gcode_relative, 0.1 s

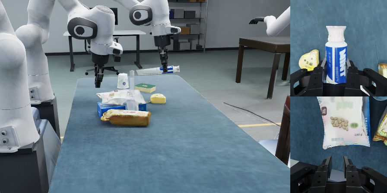R 301 -36 161, -12 30 -95, 4 -95 -31, 21. L 620 0 203, 11 -7 -99, -30 -95 3, 27. Camera 278 -1250 477, 18 93 -30, 98 -19 0

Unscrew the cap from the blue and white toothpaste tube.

T1 G91 G1 X17.8 Y2.8 Z13.0 A0.6 B4.9 C-3.6 S50.3
T2 G91 G1 X-6.3 Y19.6 Z13.2 A-0.8 B-1.6 C-3.5 S11.8
